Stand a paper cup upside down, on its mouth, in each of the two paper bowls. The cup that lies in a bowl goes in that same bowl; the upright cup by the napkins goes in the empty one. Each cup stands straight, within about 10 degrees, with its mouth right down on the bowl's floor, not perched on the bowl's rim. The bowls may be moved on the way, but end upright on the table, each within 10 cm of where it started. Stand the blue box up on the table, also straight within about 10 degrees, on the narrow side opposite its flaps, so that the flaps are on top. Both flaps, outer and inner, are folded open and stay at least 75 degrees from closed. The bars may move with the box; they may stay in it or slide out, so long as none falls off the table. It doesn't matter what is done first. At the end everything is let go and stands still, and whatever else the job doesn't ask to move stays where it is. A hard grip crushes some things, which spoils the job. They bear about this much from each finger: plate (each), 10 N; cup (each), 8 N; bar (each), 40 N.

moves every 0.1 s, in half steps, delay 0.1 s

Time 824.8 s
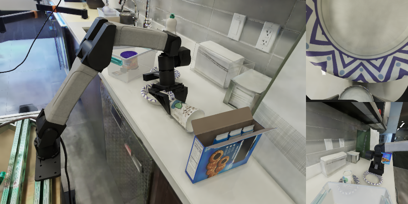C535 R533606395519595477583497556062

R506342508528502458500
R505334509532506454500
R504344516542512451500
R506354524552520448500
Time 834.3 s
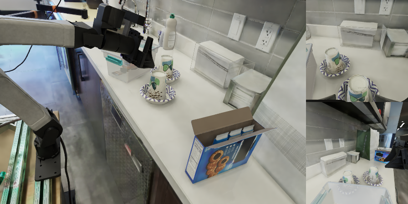C535 R503573419574532559563500422075

R502510499
R503508501
R503506501
R503504501
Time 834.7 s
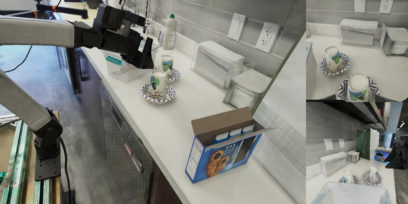C535 R503574419573533559563500422075

R503506501
R502504504
R501504502
R503504501
R503504501
R503504501
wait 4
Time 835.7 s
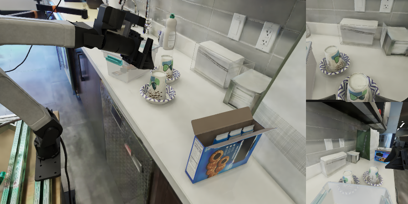C535 R503574419573534559563500422075

hold
hold
hold
hold
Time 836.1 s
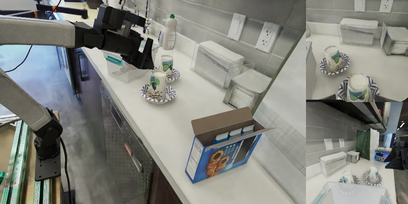C535 R503574419573534559563500422075

hold
hold
hold
hold
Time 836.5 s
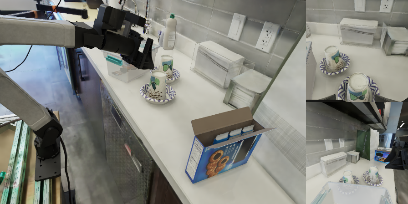C535 R503574419573534559563500422075

hold
hold
hold
hold
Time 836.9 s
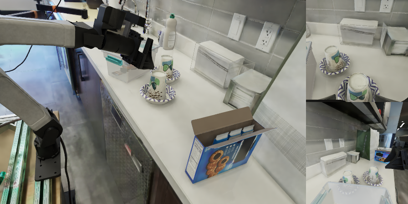C535 R503574419573534559563500422075

done
